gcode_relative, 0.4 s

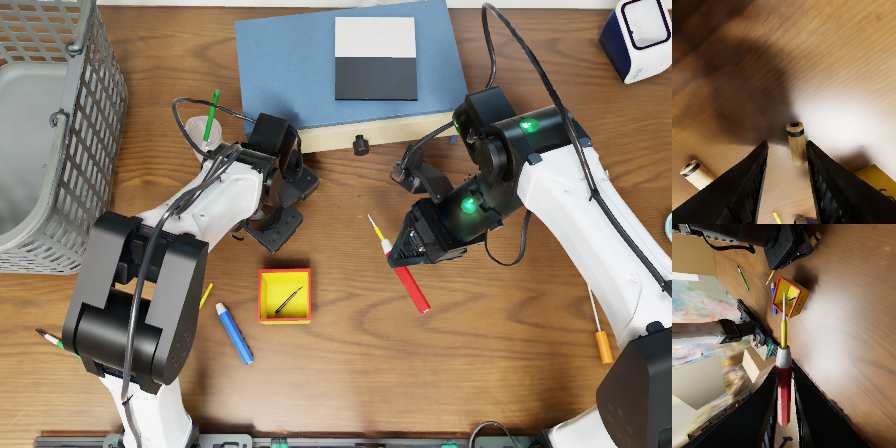R 238 -40 192, -29 64 -71, 36 -61 -70, 14. L 336 140 16, 6 -4 -100, -62 -78 0, 38. Camera 33 39 898, 33 0 -94, 0 -100 0

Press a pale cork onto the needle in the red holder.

T1 G91 G1 X0.0 Y0.0 Z0.0 A0.0 B0.0 C0.0 S0.0
T2 G91 G1 X-0.3 Y0.7 Z-0.2 A0.0 B-0.1 C0.0 S39.3
